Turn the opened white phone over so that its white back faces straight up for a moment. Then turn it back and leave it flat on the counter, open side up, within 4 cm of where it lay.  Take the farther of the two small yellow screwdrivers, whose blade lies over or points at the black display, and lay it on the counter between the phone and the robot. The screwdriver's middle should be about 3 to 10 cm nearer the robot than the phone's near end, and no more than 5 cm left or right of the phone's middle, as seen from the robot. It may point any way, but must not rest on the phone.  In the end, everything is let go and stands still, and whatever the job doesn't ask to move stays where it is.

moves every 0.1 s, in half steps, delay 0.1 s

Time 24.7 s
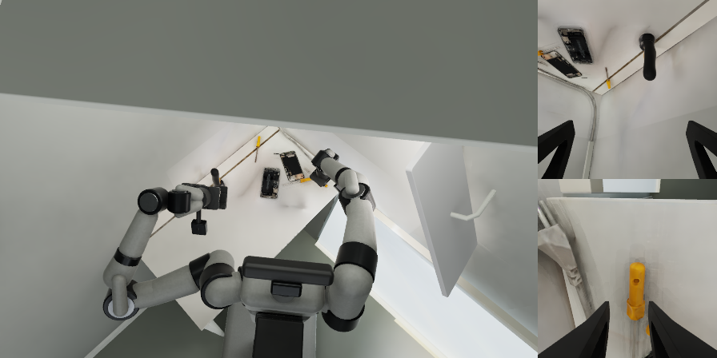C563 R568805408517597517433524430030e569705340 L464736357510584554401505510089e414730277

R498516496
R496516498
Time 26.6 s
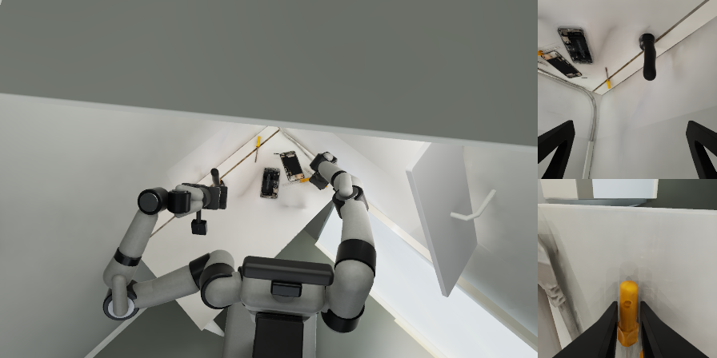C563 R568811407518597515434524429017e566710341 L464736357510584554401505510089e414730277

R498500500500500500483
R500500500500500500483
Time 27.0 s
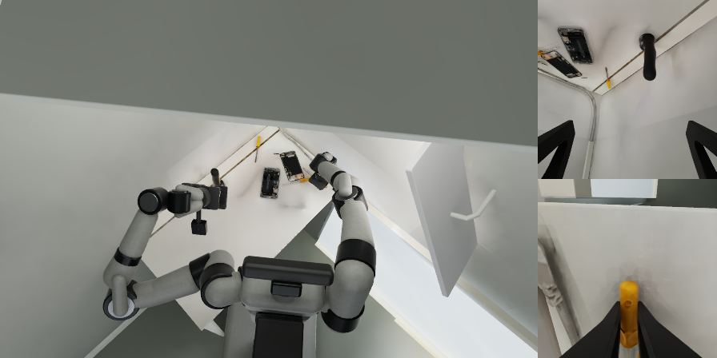C563 R568811407518597515434523429013e566710341 L464736357510584554401505510089e414730277

R502500500500500500489
R500478500
R500456500
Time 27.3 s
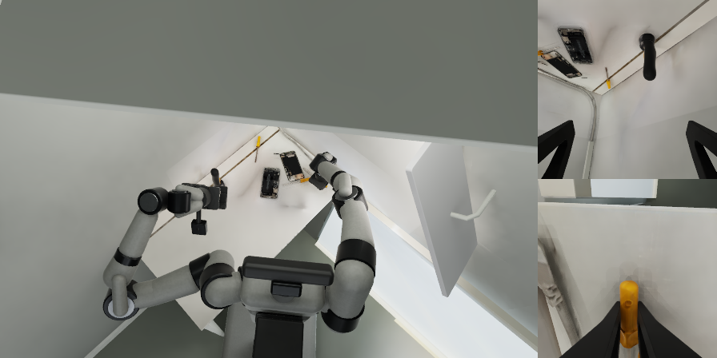C563 R568811407518597515434523429013e566709341 L464736357510584554401505510089e414730277

R490446505
R487446509
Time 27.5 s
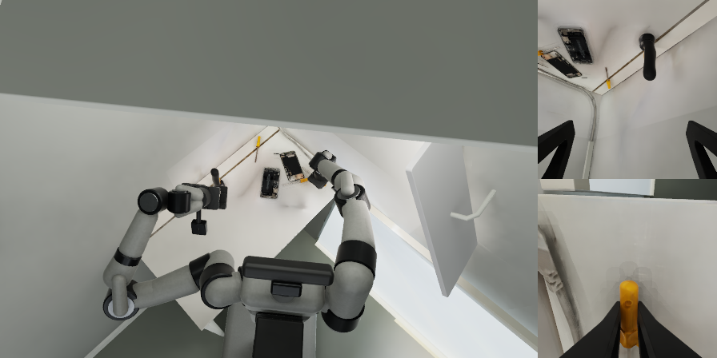C563 R566805408517597516434523428013e567706340 L464736357510584554401505510089e414730277

R490472501
R498490498
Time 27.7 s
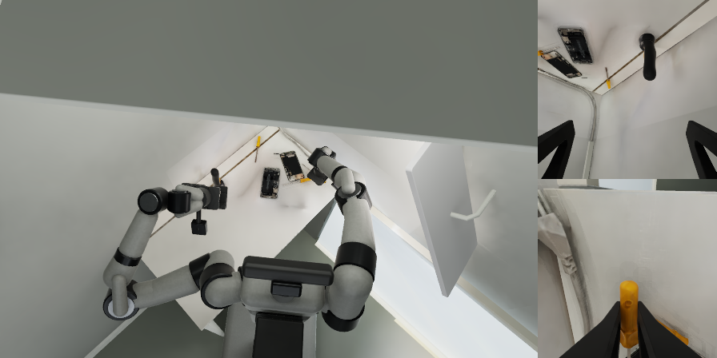C563 R564802408517597516434523429013e567704340 L464736357510584554401505510089e414730277

R504498498
R504500498
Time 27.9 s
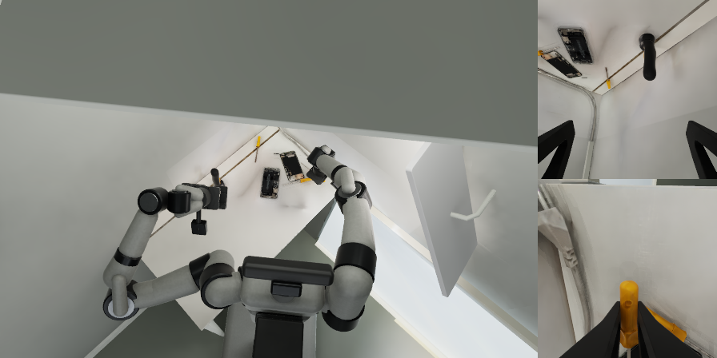C563 R564801408517597516434523429013e566703340 L464736357510584554401505510089e414730277

R504502498
hold
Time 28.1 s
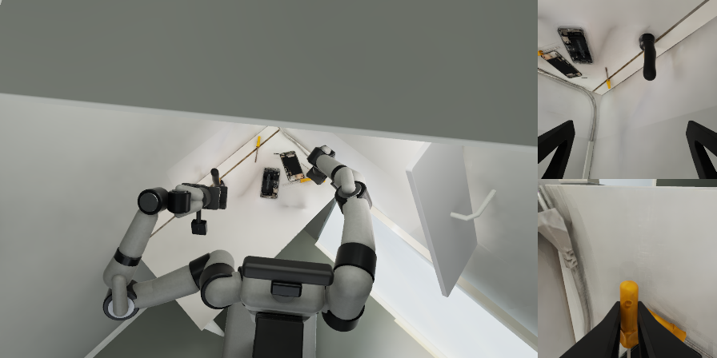C563 R564801408517597516434523429013e566703340 L464736357510584554401505510089e414730277

hold
R473500490500496500490
R444502481498492500490
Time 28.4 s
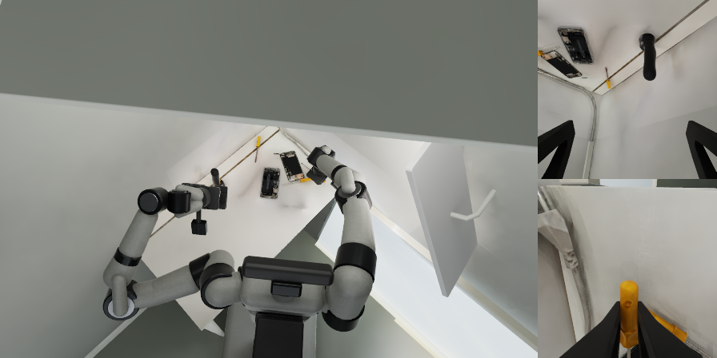C563 R564802407518597516434524429013e566703340 L464736357510584554401505510089e414730277

R434500480498490500490
R434496482498486500490
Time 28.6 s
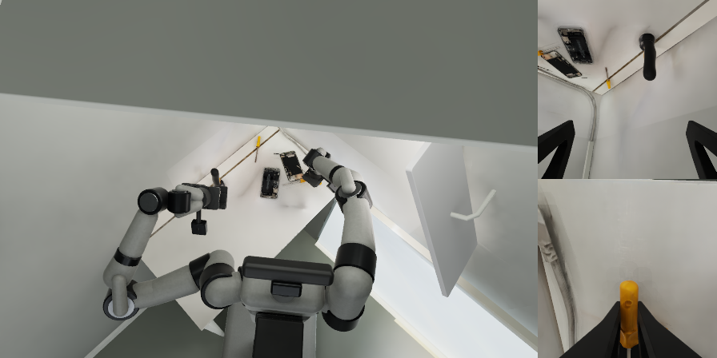C563 R557802405517597515436522426013e566702340 L464736357510584554401505510089e414730277

R432494476498484502490
R438494476498486502490
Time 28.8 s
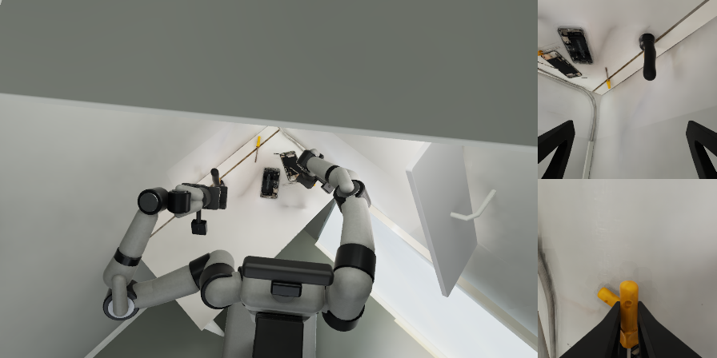C563 R550802403515598515440521423013e565701340 L464736357510584554401505510089e414730277

R439494471498486500490
R443494467496484500490
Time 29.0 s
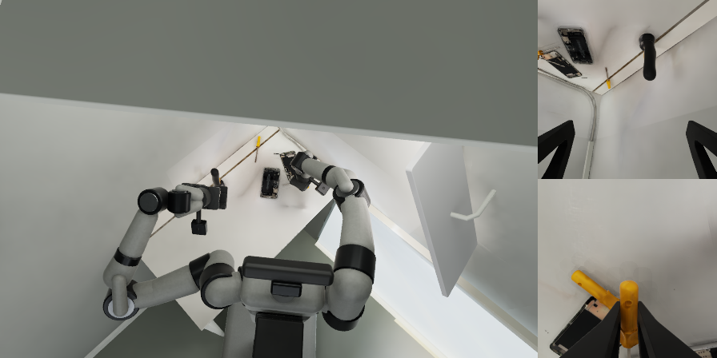C563 R545802400514598515443520420013e564700340 L464736357510584554401505510089e414730277

R443494467496482502490
R446496461496480502490
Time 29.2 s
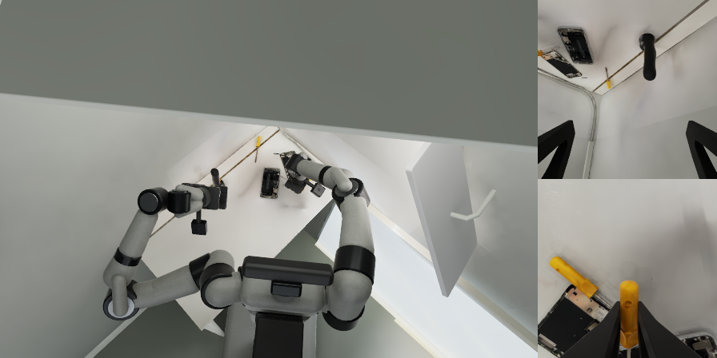C563 R538801396512598514448518416013e563699340 L464736357510584554401505510089e414730277

R450496454496478500490
R454496456494478503490
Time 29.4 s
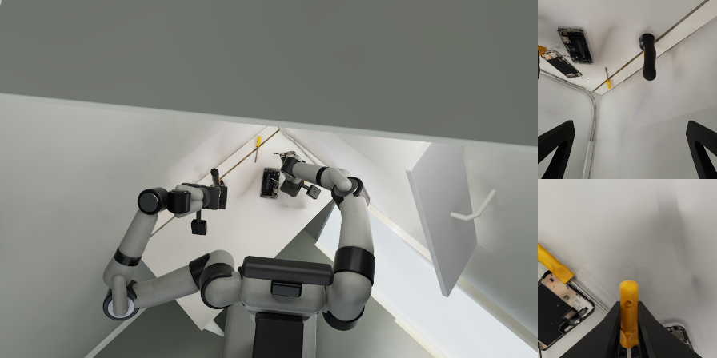C563 R533801391511599512454516412013e563697340 L464736357510584554401505510089e414730277

R462502453494476503490e510496497
R467508449494476503490e514498499
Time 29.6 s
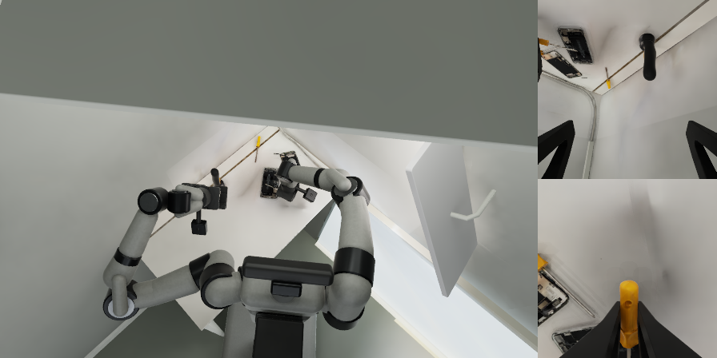C563 R530801387510599512462515409013e563696340 L464736357510584554401505510089e414730277

R471512448494480505490
R490508475498488502490
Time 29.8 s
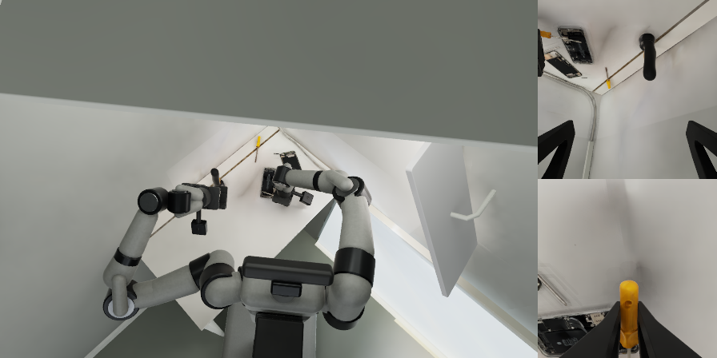C563 R525802381507599510468512406013e564696340 L464736357510584554401505510089e414730277

R496512482498490502490
R490516483498490502490
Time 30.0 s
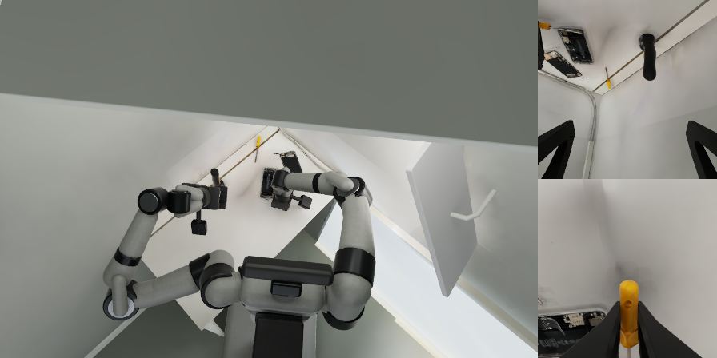C563 R525803379507599510471511405013e564696340 L464736357510584554401505510089e414730277

R490518477498490502490
R488516479498492502490
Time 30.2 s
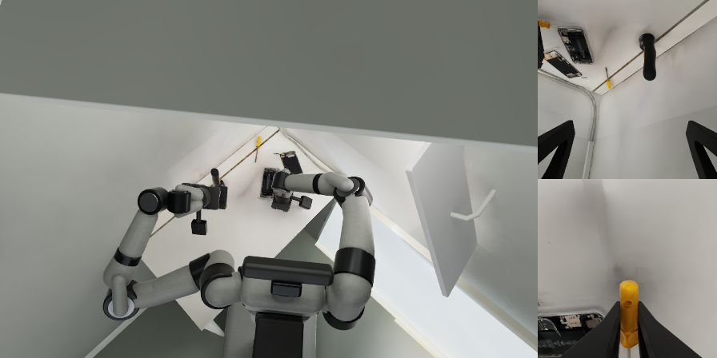C563 R525804377507599509474511404013e564697340 L464736357510584554401505510089e414730277

R488514483498492502490
R493512489500494500490
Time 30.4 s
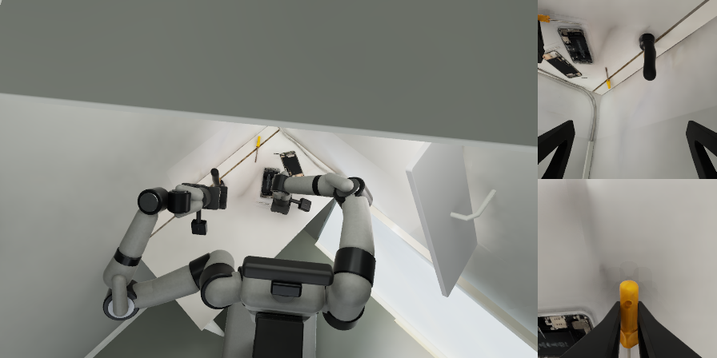C563 R525805375506599508476510404013e565697340 L464736357510584554401505510089e414730277

R489510487498494502490
R487510485498492502490
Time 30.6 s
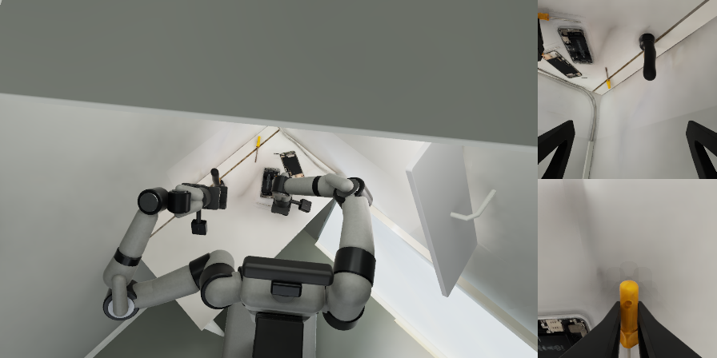C563 R524806374506599508477509403013e564698340 L464736357510584554401505510089e414730277

R489510487498492502490
R489508489498494502490
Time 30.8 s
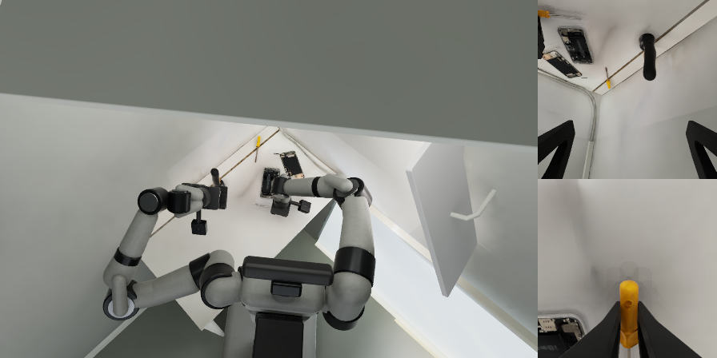C563 R524807374506599508479509403013e564698340 L464736357510584554401505510089e414730277

R489506493
R493504495
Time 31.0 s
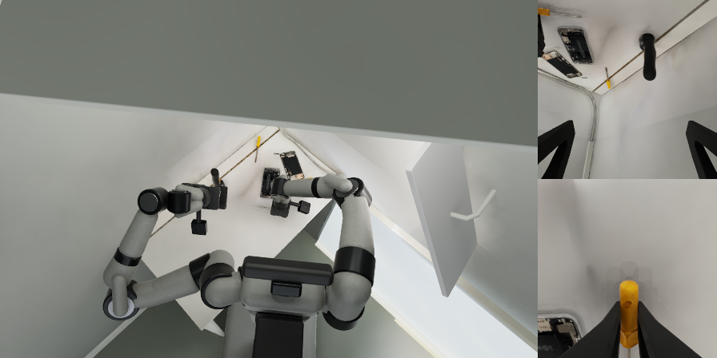C563 R523807373506600508479509403013e564698340 L464736357510584554401505510089e414730277

R494504497
R496504496
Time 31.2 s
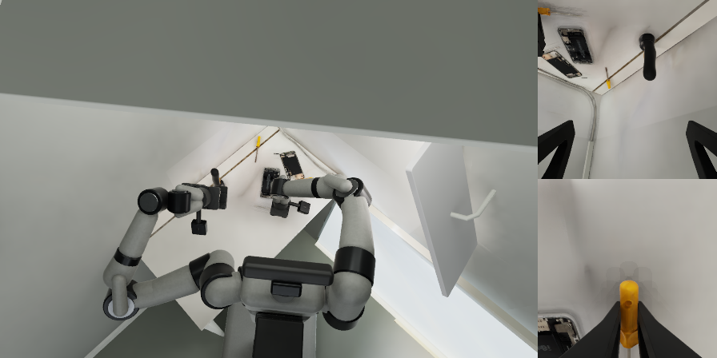C563 R523807373506600508479509403013e564698340 L464736357510584554401505510089e414730277

R496502498
R494502497
R496502496
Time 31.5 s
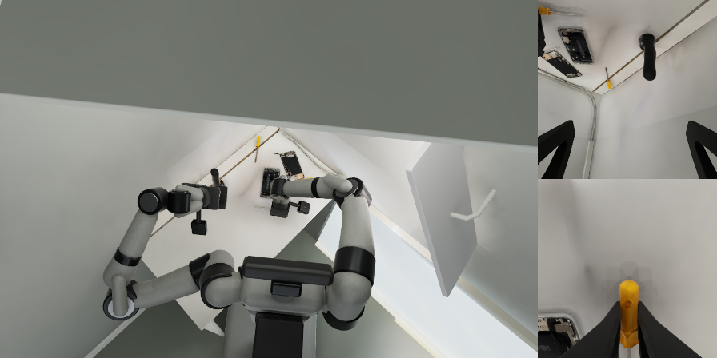C563 R523807373505600508480509403013e564698340 L464736357510584554401505510089e414730277

R496502496
hold
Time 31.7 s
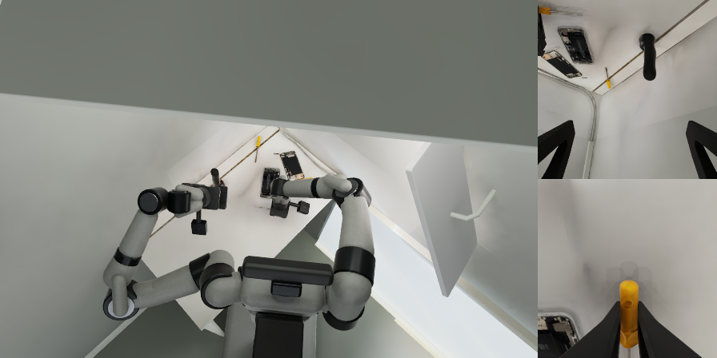C563 R523808373505600508480509402013e564698340 L464736357510584554401505510089e414730277

hold
hold
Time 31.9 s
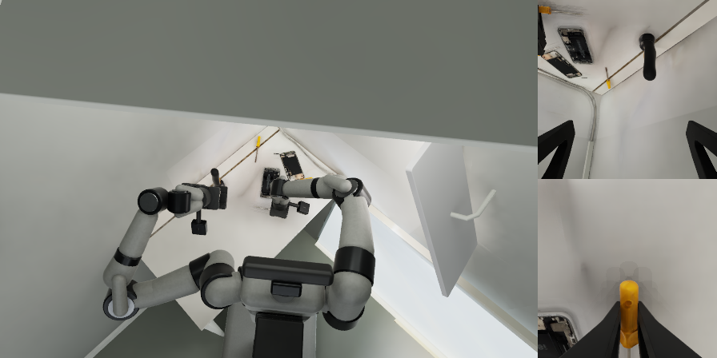C563 R522808373505600508480509402013e564699340 L464736357510584554401505510089e414730277

hold
R500504500
R500510502
R502512500
R500510500
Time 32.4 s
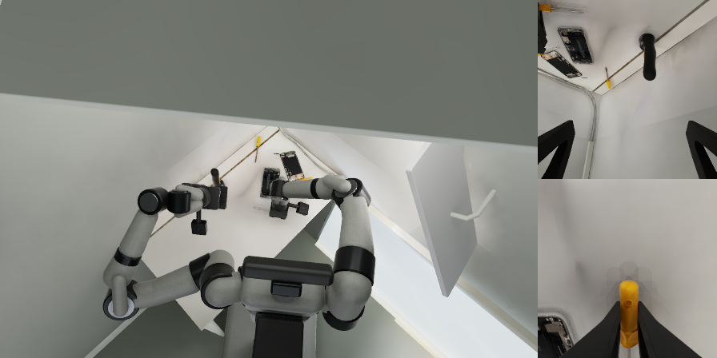C563 R522809371504600507481508402013e564699340 L464736357510584554401505510089e414730277

R505508506
R503508508
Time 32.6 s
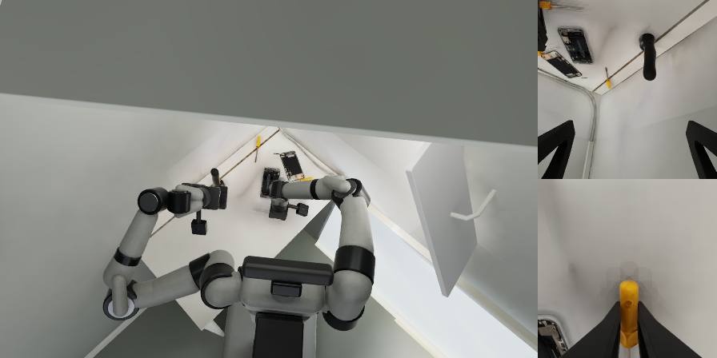C563 R522810371504600507481508402013e564700340 L464736357510584554401505510089e414730277

R505506506
R502504504
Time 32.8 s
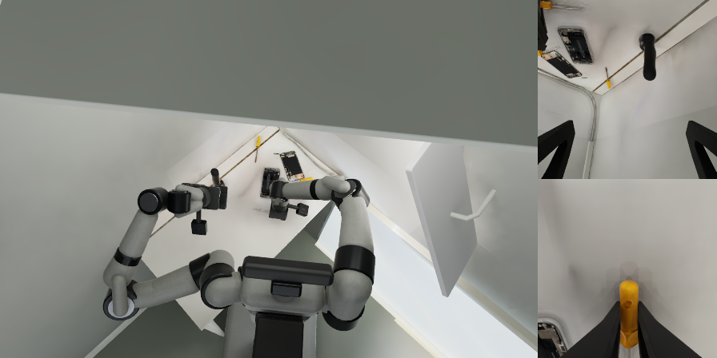C563 R522810371504600507481508402013e564701340 L464736357510584554401505510089e414730277

R502504504
R502506504
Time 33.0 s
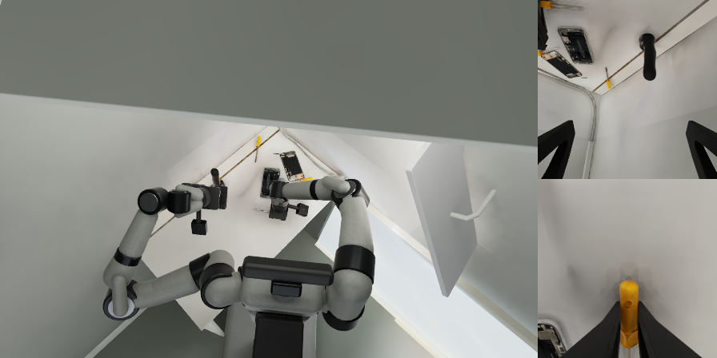C563 R522811371504600507481507402013e563701340 L464736357510584554401505510089e414730277

R505506506e490496501
R500500500500500500490
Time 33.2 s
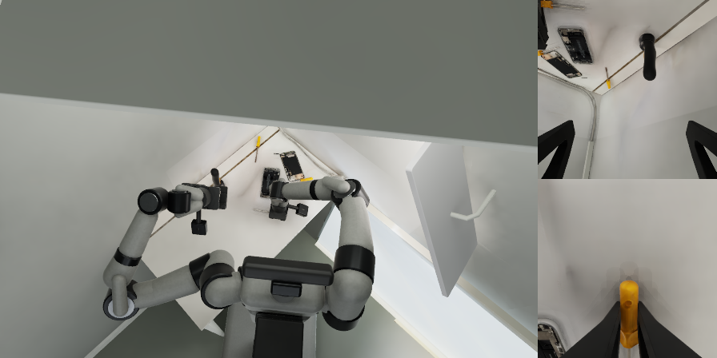C563 R521811371504600507482507402013e563700340 L464736357510584554401505510089e414730277

hold
hold
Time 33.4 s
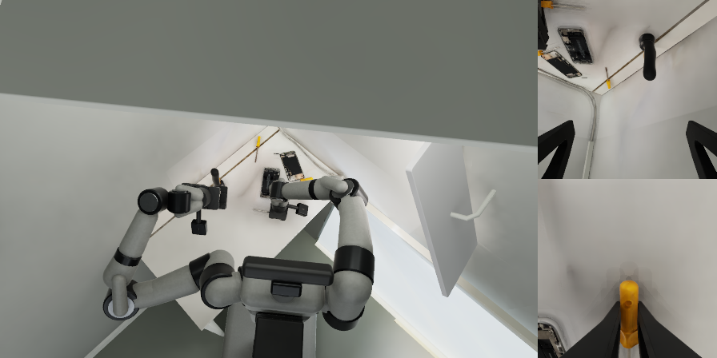C563 R521811371504600507482508402013e562700340 L464736357510584554401505510089e414730277

hold
R502500502500502500525
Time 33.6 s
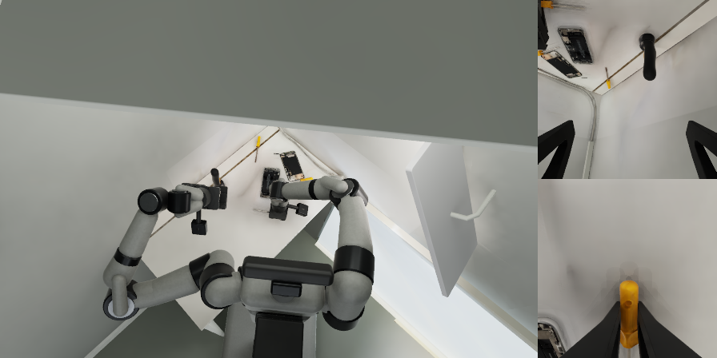C563 R521811371504600507482507402013e562700340 L464736357510584554401505510089e414730277

R502500502500500500525
R500500502500500500520
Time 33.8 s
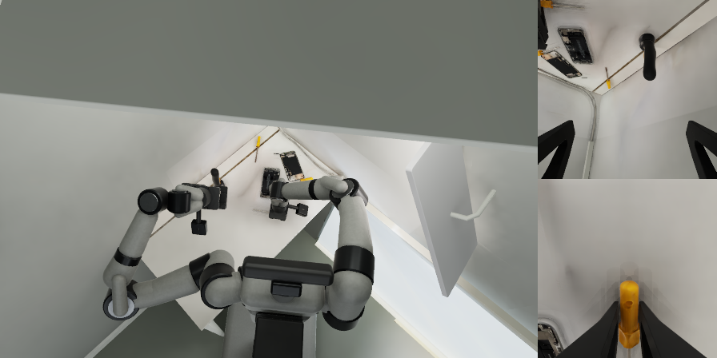C563 R522811371504600506482507402033e562700340 L464736357510584554401505510089e414730277

hold
hold
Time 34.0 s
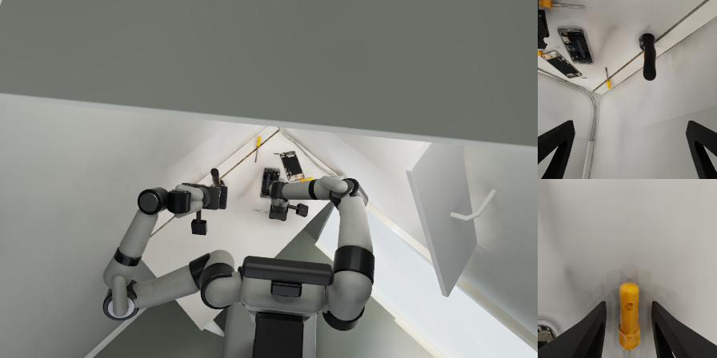C563 R522811371504600506482507402035e562700340 L464736357510584554401505510089e414730277

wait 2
R500478502
R500456500
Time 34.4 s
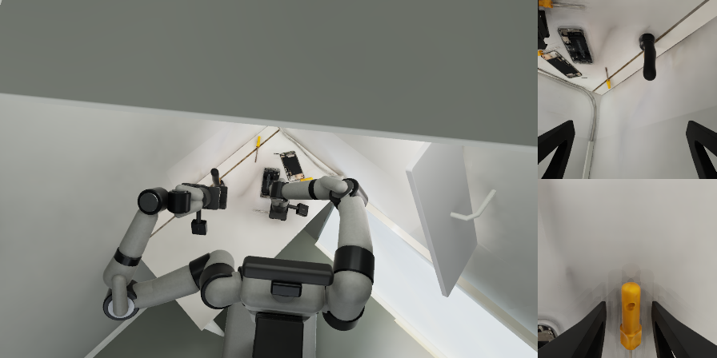C563 R522811372504600507482508402035e562699340 L464736357510584554401505510089e414730277

R500424502
R504404502
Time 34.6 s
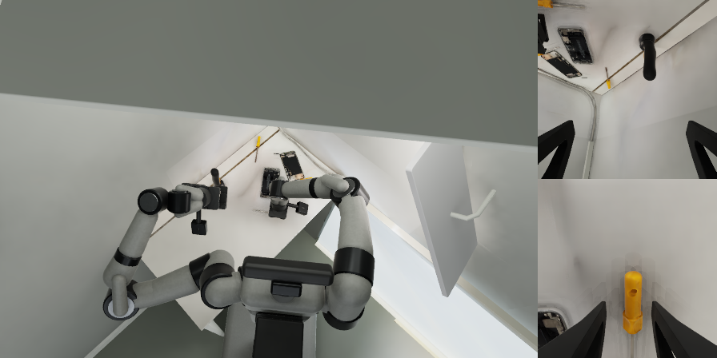C563 R521804371503600507482507402035e563694339 L464736357510584554401505510089e414730277

R508436503
R508476503
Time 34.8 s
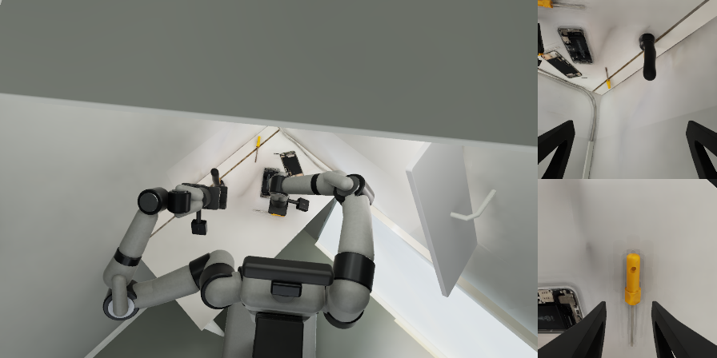C563 R520795373503600509482509402035e563689338 L464736357510584554401505510089e414730277

R507502493
R507504491
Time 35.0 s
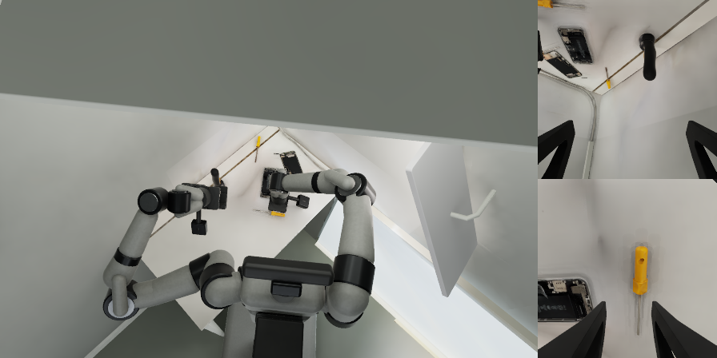C563 R521795373504600509482509402035e564688337 L464736357510584554401505510089e414730277

R507502493
R507502493
R505502493
R502502496
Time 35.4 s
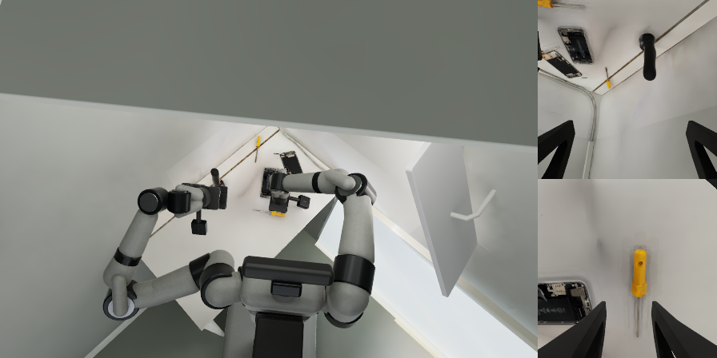C563 R521795373504600508482509402035e564688337 L464736357510584554401505510089e414730277

hold
hold
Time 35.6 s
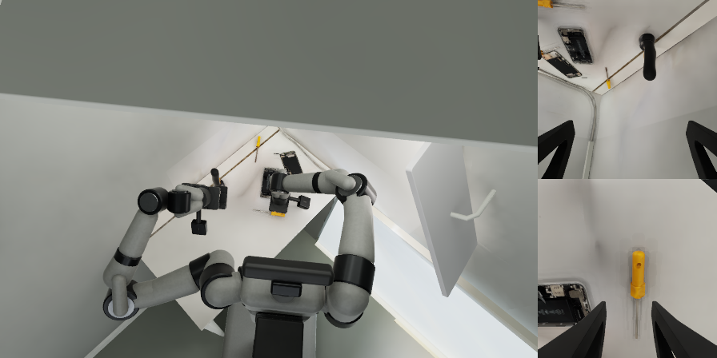C563 R521795372504600508482508402035e564688338 L464736357510584554401505510089e414730277

hold
hold
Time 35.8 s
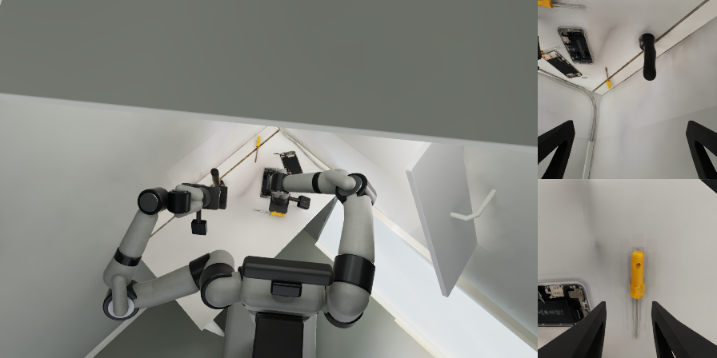C563 R521795372504600508482508402035e564688338 L464736357510584554401505510089e414730277

hold
hold
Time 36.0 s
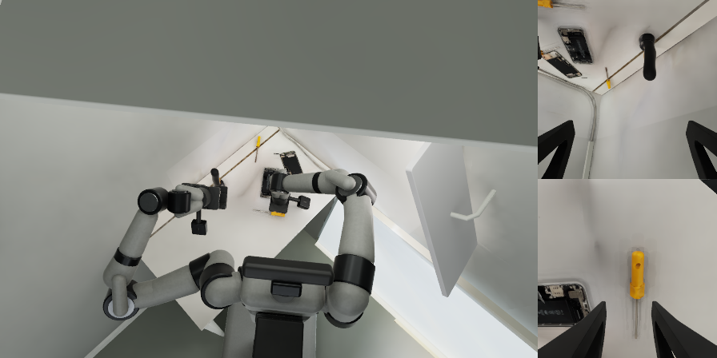C563 R521795372504600508482508402035e564688338 L464736357510584554401505510089e414730277

hold
hold
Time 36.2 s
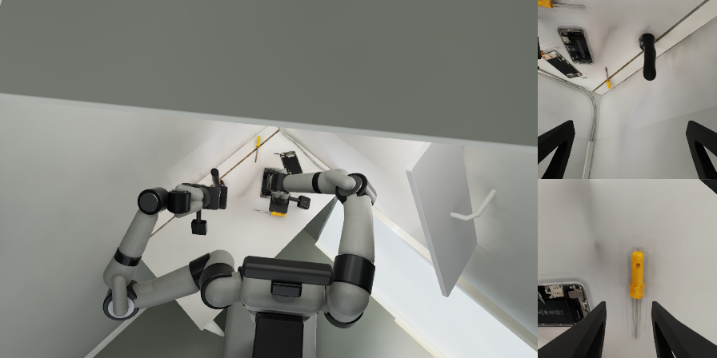C563 R521795372504600508482508402035e564688338 L464736357510584554401505510089e414730277

hold
hold
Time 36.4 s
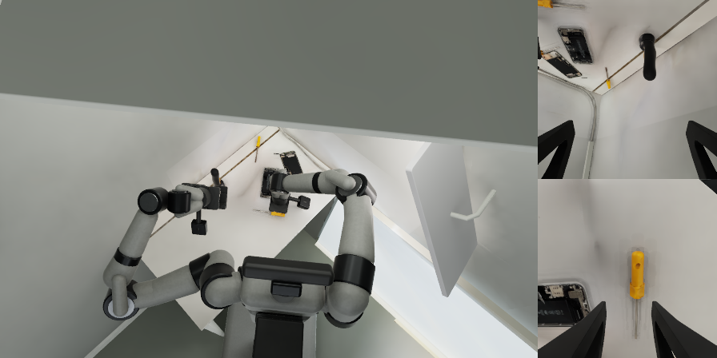C563 R521795372504600508482508402035e564688338 L464736357510584554401505510089e414730277

hold
hold
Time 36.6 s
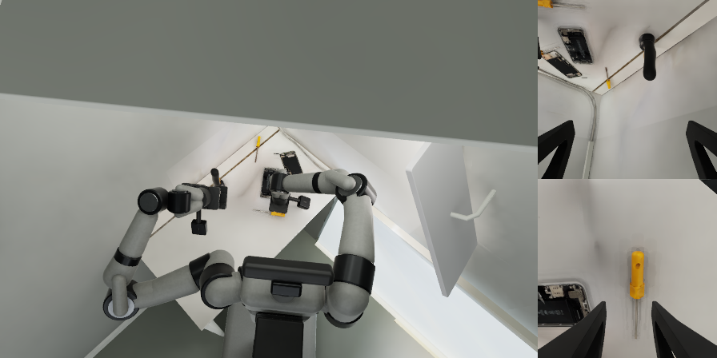C563 R521795372504600507482508402035e564688338 L464736357510584554401505510089e414730277

hold
hold
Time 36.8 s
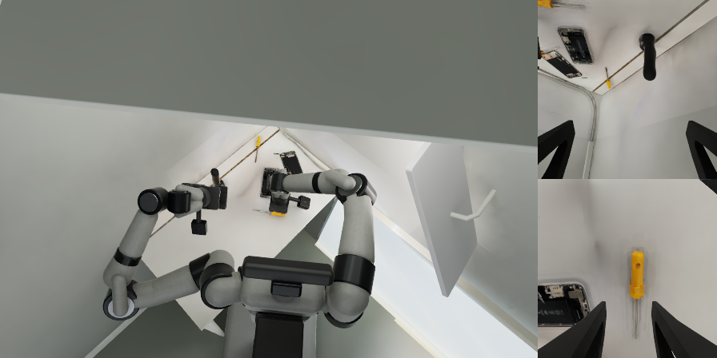C563 R521795372504600507482508402035e564688338 L464736357510584554401505510089e414730277

done
